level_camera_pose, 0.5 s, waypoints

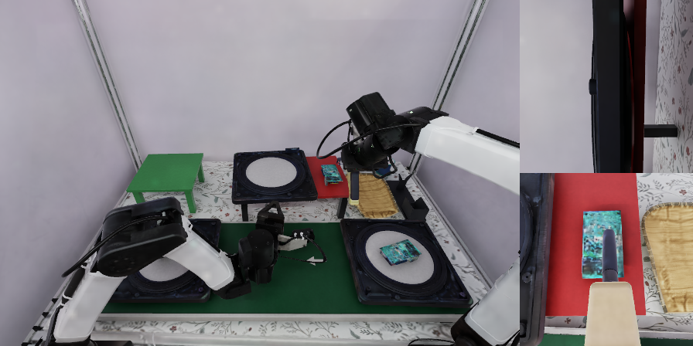R 234 412 575, -3 76 65, 100 2 3, 21. L 28 530 512, 22 -1 97, -2 100 1, 64. Camera 667, -1 60 80, 100 2 0
R559603394497576565600502503021 L507633378522499597498600501064

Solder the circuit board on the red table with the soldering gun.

R606606413502574567600500497000
